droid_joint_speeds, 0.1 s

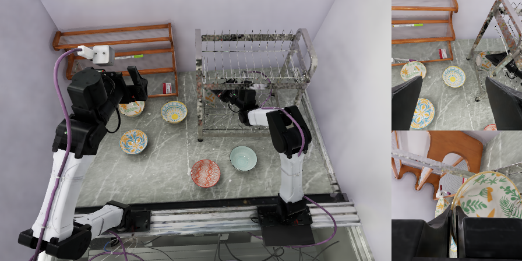R joints 17 124 70 46 -17 61, 538 -66 147, 83 55 -12, 16 -44 -88, 5. L joints -18 65 90 -37 -7 -11, 319 209 448, 96 -21 -19, -18 -97 17, 90. Camera -162 33 973, 50 -2 -86, -4 -100 -1

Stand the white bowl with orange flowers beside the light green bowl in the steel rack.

[-0.01, 0.01, 0.03, -0.01, -0.01, 0.00, 1.00, 0.00, 0.00, 0.00, 0.00, 0.00, 0.00, 0.00]
